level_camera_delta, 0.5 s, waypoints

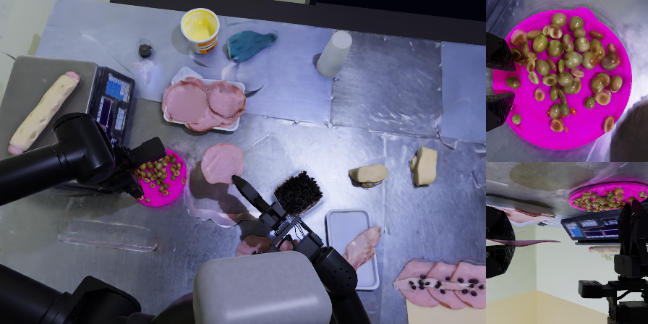R -20 883 208, -70 1 72, 0 -100 0, 4. L -306 968 208, 0 100 1, 48 0 -88, 26. Camera 991, 0 96 28, 100 0 0

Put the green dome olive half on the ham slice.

R500500500500500500496 L499509499500500500499
